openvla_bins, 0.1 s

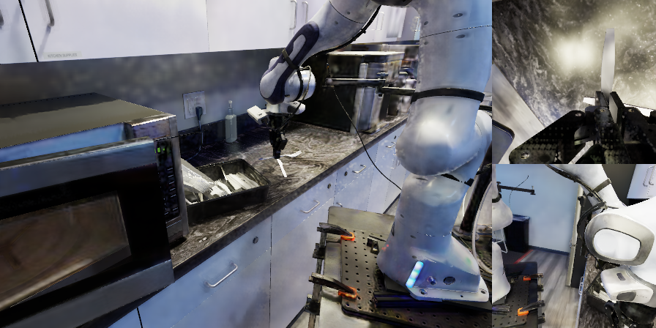R 115 -34 1063, -1 91 40, -26 -39 88, 9. Camera 497, -1 -91 -41

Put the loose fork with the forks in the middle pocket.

123 127 124 128 114 124 0
